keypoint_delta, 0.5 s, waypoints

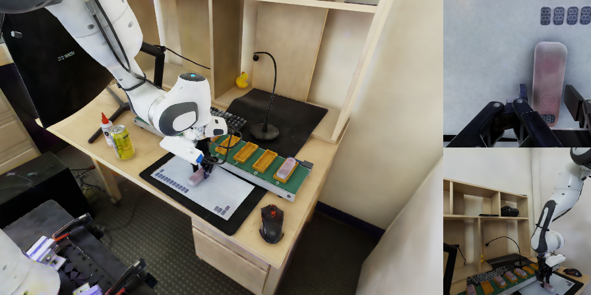R -76 607 597, 0 100 -1, -80 1 60, 46. Camera 632, -1 64 77, 100 1 0

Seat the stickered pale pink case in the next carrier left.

R495497495504500498496499503
